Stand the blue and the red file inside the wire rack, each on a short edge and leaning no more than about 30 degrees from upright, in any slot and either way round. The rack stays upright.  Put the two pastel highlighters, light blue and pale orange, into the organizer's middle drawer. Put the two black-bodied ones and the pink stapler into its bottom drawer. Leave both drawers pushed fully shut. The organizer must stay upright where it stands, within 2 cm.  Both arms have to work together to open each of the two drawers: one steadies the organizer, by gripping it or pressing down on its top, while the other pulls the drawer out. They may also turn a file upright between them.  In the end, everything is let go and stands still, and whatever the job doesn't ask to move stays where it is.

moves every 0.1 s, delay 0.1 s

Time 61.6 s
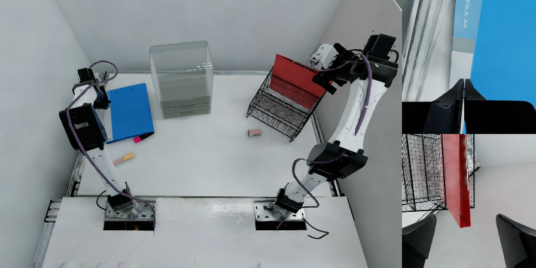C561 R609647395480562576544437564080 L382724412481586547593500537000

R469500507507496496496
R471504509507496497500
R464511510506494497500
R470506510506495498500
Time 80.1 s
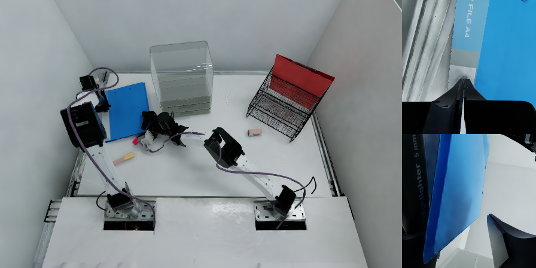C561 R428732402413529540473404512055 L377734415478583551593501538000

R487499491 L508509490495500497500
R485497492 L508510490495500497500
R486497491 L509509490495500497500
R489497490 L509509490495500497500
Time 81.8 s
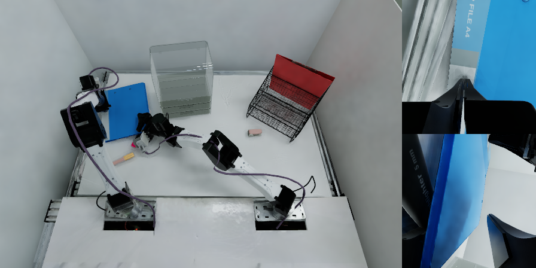C561 R423732399413530538472405512056 L377734415478583551593501538000

R502497505 L509510490494500496500
R502497505 L509510489494500496500
R502497505 L509510489495500496500
R502497504 L509510489495500497500
R501497502 L510510490495501497500
R500497501 L509510489495501497500
R500497501 L509510489495500497500
R500498501 L509510489495500497500
R500498501 L509510489495500497500
L509510489495501497500
L509510489495501497500
L509510489495501497500
L509510489495500496500
L507497492495500496500
L504485494495500497500
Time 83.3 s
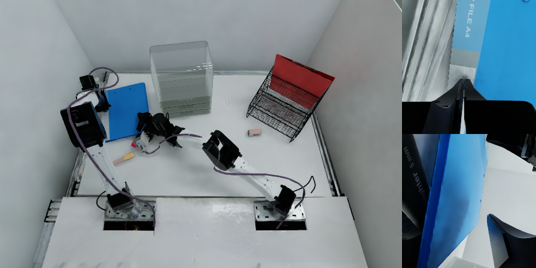C561 R423732399413530538472405511055 L377734415478583551593501538000

L502471494495501497500
L499459495496501497500
R501500499501500501496 L496447496
R501499499 L492439499
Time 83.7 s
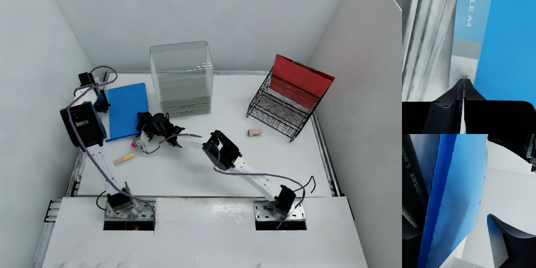C561 R423731400412529538473404511055 L378730413482588543593500537000

L491447499504500501500
R503502499502500500484 L491448497505500502500
R504501498503500500484 L493446499506500503500
R504502498504500500488 L493444502508501503500
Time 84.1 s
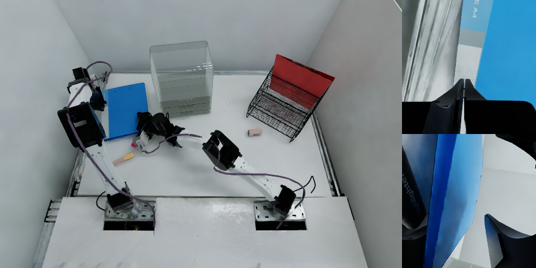C561 R423730400411526539476403509038 L377726410484591539593500537000

R505502497504500499484 L492441505510501504500
R504497498505500500485 L491441505510500504500
R504495498505501500489 L491441505511500505500
R504494499504501500500 L492443508512500505500
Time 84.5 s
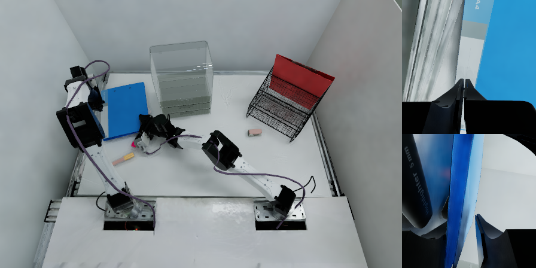C561 R423731399411524539476403505023 L376723409485592537593500537000

R504491499505501501486 L493444508512501505500
R505489500507501501486 L493444508512501505500
R506487500508501502482 L492444508512500505500
R506485500508501502492 L492445508512500505500
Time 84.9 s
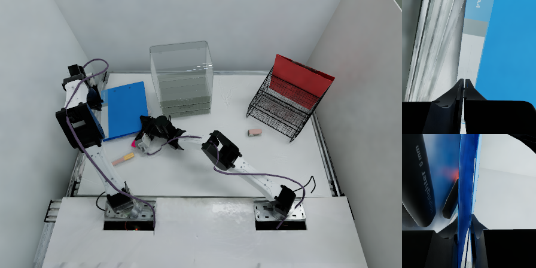C561 R424731399411521539477403501006 L376721408485592537593500537000

R505483501508501502495 L492446509512500505500
R504480501507501502500 L493448509512500505500
R503479501507501502500 L494449510512500505500
R503481501506501501496 L494451510512500505500
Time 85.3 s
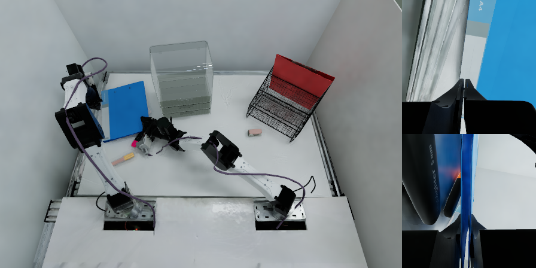C561 R424731398410519540479402499005 L376720408485592537593500537000

R503482501505501501496 L494451510512500505500
R503483501505501500496 L494453510512500505500
R503483501504501500496 L495462507510500504500
R502484501504501500496 L497477504506500503500
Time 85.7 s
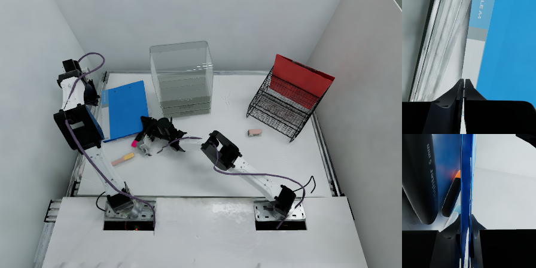C561 R425731398410518540480402497005 L374709410482588544593500537000

R502484502504501500496 L499494502
R501484502503501500496 L500506502
R501487502 L500509502
R500492501 L500509502
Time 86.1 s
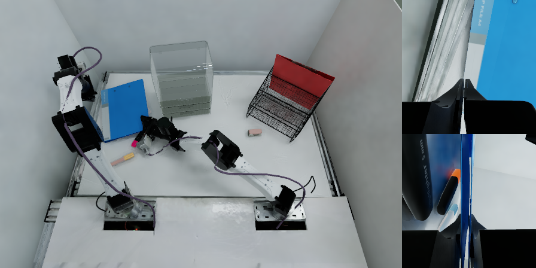C561 R425728398410517540479402494005 L374705410481586547593500537000

R500496502 L500509501
L500509501
L501509500
L501509499
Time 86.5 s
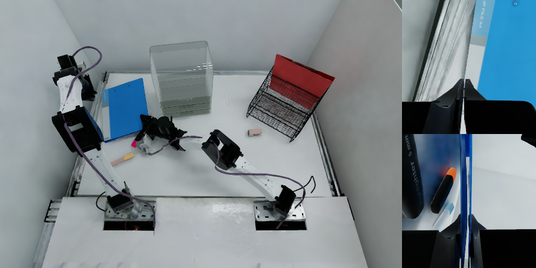C561 R425727398410516540479402493005 L374705411480585548593500537000

L501509499
L501509498
L501507498
L501504498
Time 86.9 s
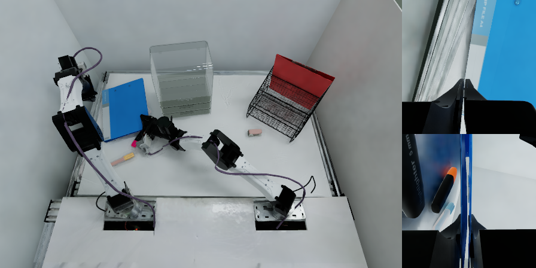C561 R425727398410517540479402494005 L374707410481586547593500537000

hold
hold
R499498501
R500498501
R499498500
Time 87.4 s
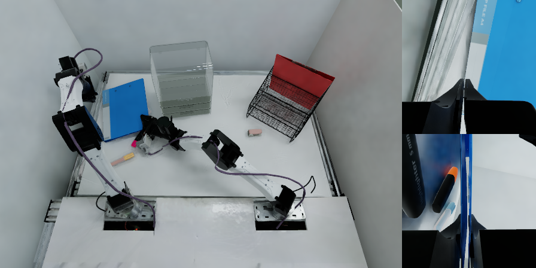C561 R425727399410517541479402495005 L374708410481587546593500537000

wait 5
L500484498503500501500
L500469497506499502500
L500454495508498503500
L500452495509498504500
R500497499 L499441493511498505500
R500494498 L499437491511498505500
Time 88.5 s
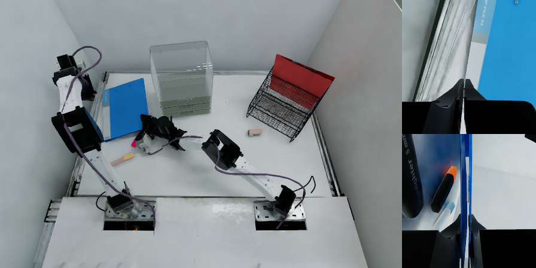C561 R425727399410517541479402495005 L374701410479584550593500537000

R501491498 L499435489512497505500
R501491498 L498445490510497504500
R502478494497500499496 L496433488513497506500
R503467490495500499496 L495421485515496507500
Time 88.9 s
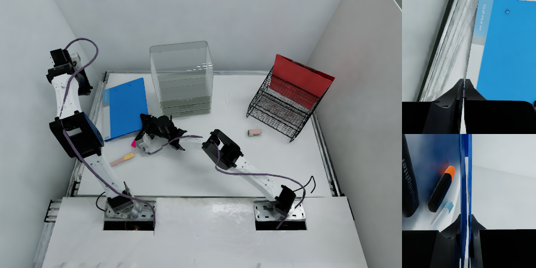C561 R425725399410517541479402495005 L375689409476579557593501538000

R503471490495499499496 L495431487513496506500
R502459486495498500496 L495419485517496507500
R500455481494497500496 L496416483518496508500
R499454474493495499496 L496411479520495508500
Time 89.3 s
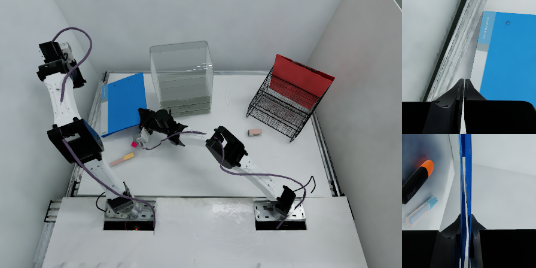C561 R426711398411518542479402497005 L374673406471570565592502539000

R497469476494495499496 L496426483517496507500
R495463473496494500496 L497422482519496507500
R494462472497492501496 L498420482520496508500
R495457470498490500496 L497412482523496509500
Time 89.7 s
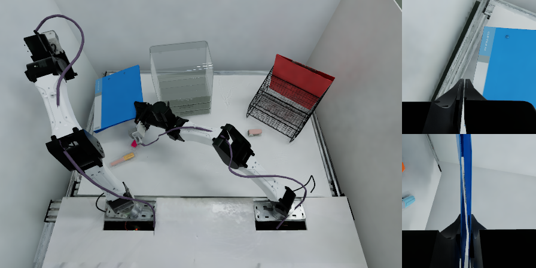C561 R426694394410517540481402499005 L372655403465559573591502541000

R495467475498491501496 L498426484520496507500
R497455475500491503496 L500422483521496508500
R499446476501491504496 L501421483522496508500
R503445478500491504496 L500430486520497507500
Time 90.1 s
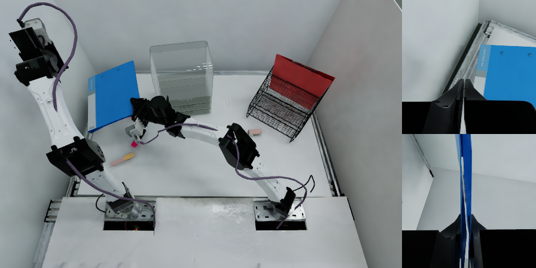C561 R426682390408516535482402498005 L372639399460545580590502543000

R505441479501491505496 L500438487518497507500
R506438481501492506496 L500447487516497506500
R504454485501493505496 L501458490513498504500
R508459489500495504496 L500464491511498503500
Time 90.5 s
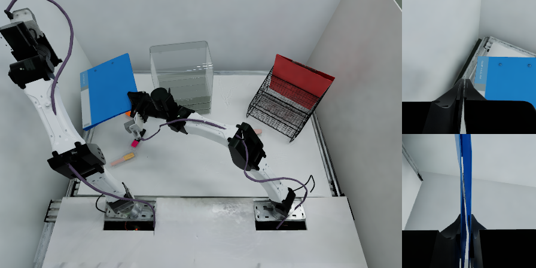C561 R428665386405512530486401496005 L372630398458536583590502544000

R511464492499495503496 L500467492510498503500
R515463493498495503496 L500469492509498503500
R511468493499496503496 L500471492509498502500
R516461496499497504496 L500472492508498502500
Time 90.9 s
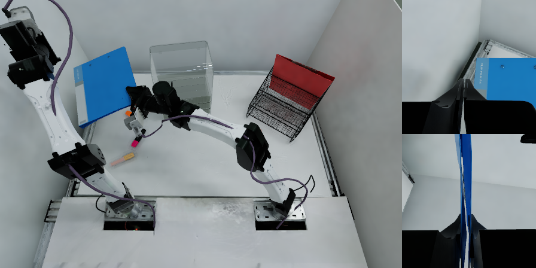C561 R431657384405511528488401496005 L372628398458535584589502545000

R520458498499497504496 L500473492508498502500
R523456498499497504496 L501475493508499502500
R519465498499497504496 L501484494505499501500
R521464499499498504496 L501491497
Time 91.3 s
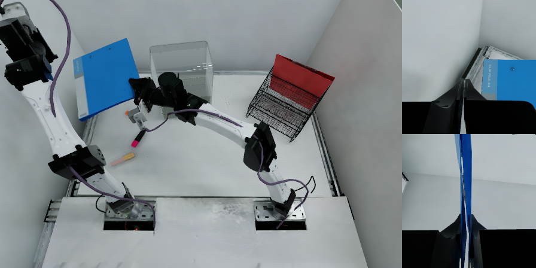C561 R438645385404508528490401496005 L372622396456528585589500546000

R522466499498498504496
R525467499497498503496 L499503502
R520475500497498502496 L499507503
R524472500497499503496 L499507503
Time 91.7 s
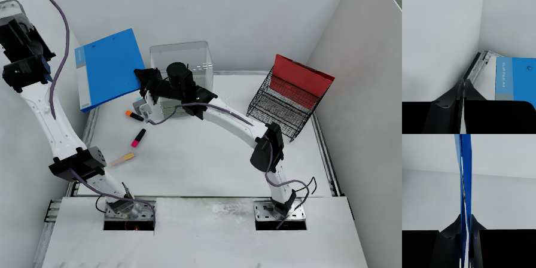C561 R445636386405506529493400498005 L372620395455526586589500546000

R526471501497499503496 L499507503
R530472501496499502496 L499507502
R523479501497499502496 L499507502
R525479502497499502496 L499507503
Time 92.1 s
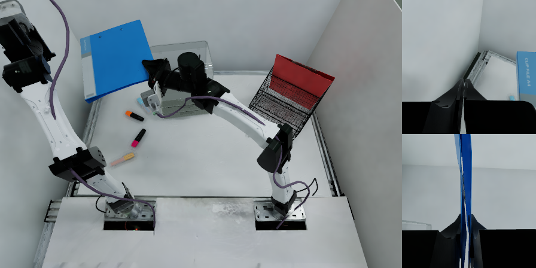C561 R454627387405505532495400500005 L372620395455526586589500546000

R526480501496499502496 L499507502
R531480503495500502496 L499507502
R524484501495499502496 L499506502
R527482502496500502496 L500506503
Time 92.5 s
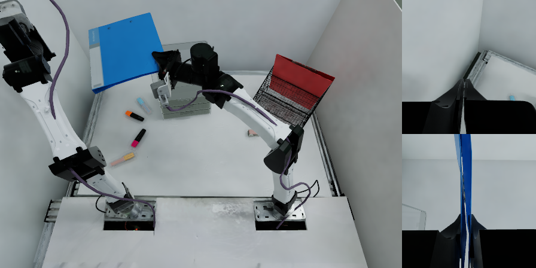C561 R464621389406504534497400503005 L372620396456527585589500546000

R528482501495500502496 L502506503
R533484502494501502496 L504505504499501500500
R525489501495500501496 L504502503
R528489502494501502496 L509501506500503500500
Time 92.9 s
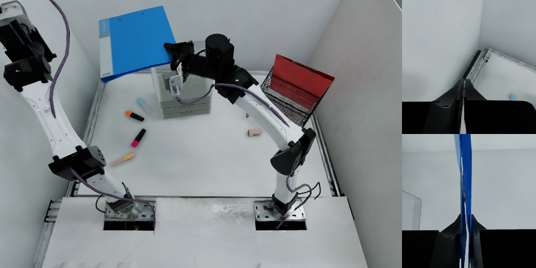C561 R474614390407503538499400505005 L372622396456529585589500546000

R528490501494501501496 L516501510500504500500
R533492503492502501496 L522503515500506500500
R524496502493501501496 L519503513500505500500
R528495502493502501496 L522506516500506499500
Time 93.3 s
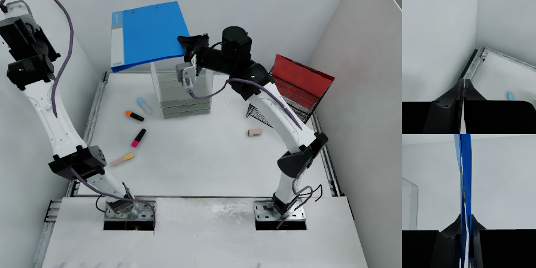C561 R485609391409503542501400509005 L376623399460530587591500542000

R529495500493501501496 L525506518500507500500
R534496501492502501496 L533507523500509499500
R525498501493501501496 L527504520500507500500
R527497500493502502496 L526504519501507500500
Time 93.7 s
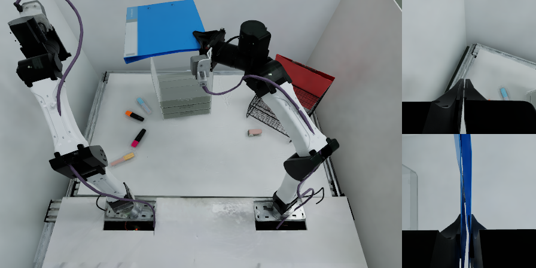C561 R497605391412504547503401514005 L384627404467532589594499535000

R527499499492502502496 L527504518501507500500
R533501499490502502496 L534504520501509501500
R525504500491501501496 L529500516501507501500
R527505500491502501496 L529502517501507501500
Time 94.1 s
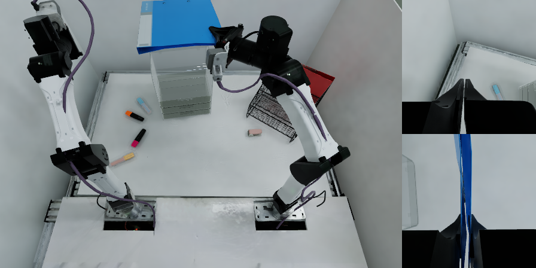C561 R508600390414503552507402517005 L393629409474534591596499528000

R526507499490502501496 L528504517501507501500
R532508498488503501496 L534504519501509501500
R523509500490502501496 L528502515502507501500
R526508498490503502496 L529503516502507502500
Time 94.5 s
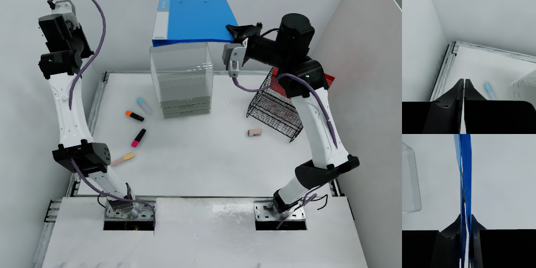C561 R520598388418504557510403522005 L401632413481535592598499520000

R526509496489503503496 L530503516502508502500
R532512495487503503496 L537503518502509502500
R523514499489502502496 L529500515503508502500
R523517497487503502496 L529502516503508501500
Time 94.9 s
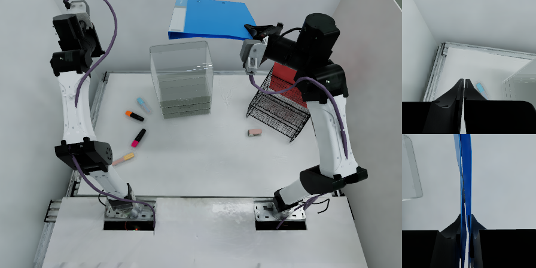C561 R532595384422504563515404525005 L410634417488535593599499513000

R522520496486502502496 L529503517503508501500
R528523495484503503496 L537503520503509501500
R522521499486503502496 L532502517503508501500
R521521495486503503496 L532503517503508501500
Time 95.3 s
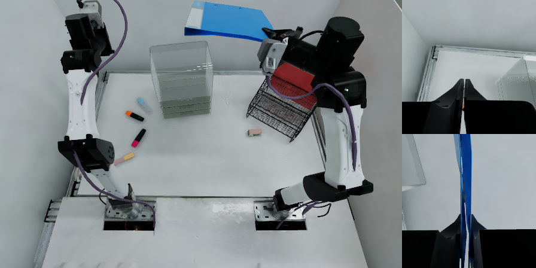C561 R543594379427505568520406529005 L418637422495535593600499506000

R520524493484502504496 L531502517504508501500
R527526491482504505496 L536502520504509501500
R521525496484503504496 L532501516504508501500
R518528493483502505496 L532503517503507501500
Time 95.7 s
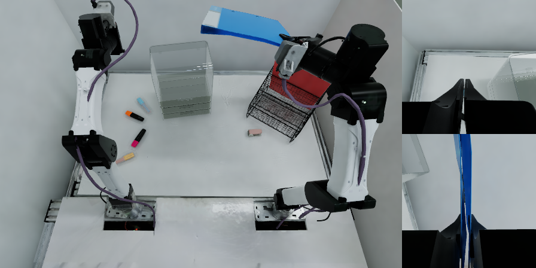C561 R553595373433508573526409533005 L427640426501535594600499500000

R516530490482501506496 L531501516504507500500
R522533486480503508496 L537500519505508500500
R517531494482502506496 L531498515505507500500
R514537493481501508496 L531498514505506500500
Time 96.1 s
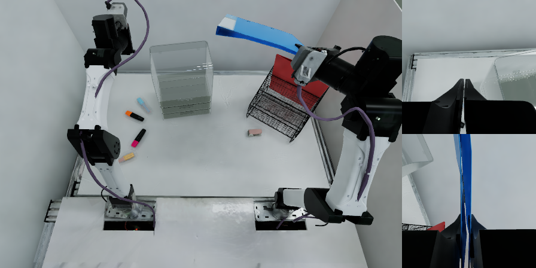C561 R561595364438509578533413536005 L435644431506535593600499494000

R513544495478500509496 L530495513505506500500
R518549494476501510496 L534495514505506500500
R524554498475502511496 L536498515505506500500
R523558503474500511496 L534497513505506500500
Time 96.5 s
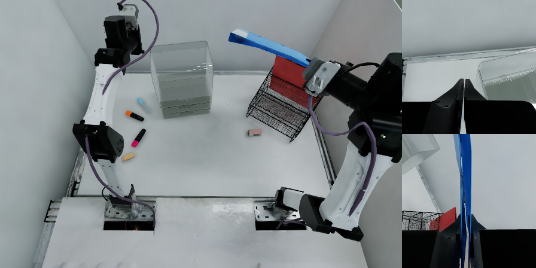C561 R567601356444514582540418542005 L443648435512535593599499488000

R521559508475498511496 L528492510506505500500
R521559517477496511496 L522488508506503500500
R522558523479495510496 L519487508506503500500
R526559528480496510496 L518487507506502500500
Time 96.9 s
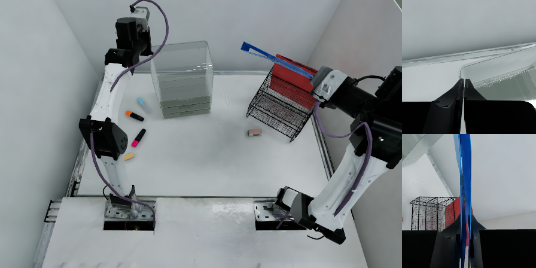C561 R574612354448523582546426550005 L450651437515536592599499484000

R520548526484495509496 L514486506506502500500
R521547526485496509496 L512486504506502500500
R522547526486496509496 L511485504506502500500
R523546524487497509496 L511485504506502500500
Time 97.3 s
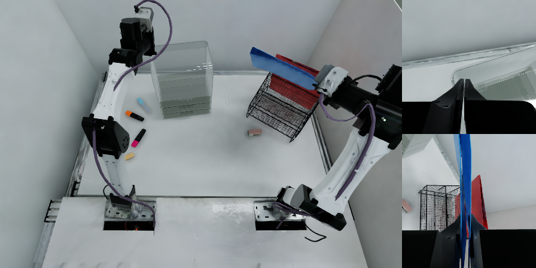C561 R582622360450531581548432556005 L452651438516535592599499483000

R520543523487497509496 L512486503505502500500
R518542522487497510496 L511487503505501500500
R516539519488497510496 L509485502505501500500
R516538517489498509496 L507484501505501500500
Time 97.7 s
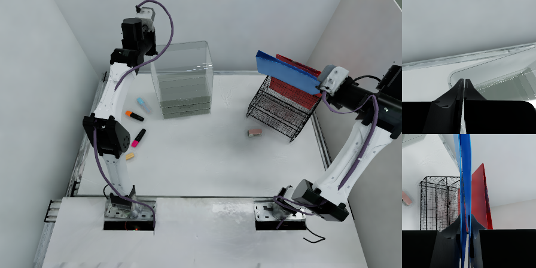C561 R587628364452536580549435558005 L453652439517535592598499482000

R515537516489498509496 L507484501505501500500
R512536515489498510496 L507484501505501500500
R511533514490498510496 L506485501505501500500
R510532513490498510496 L504490501503501500500
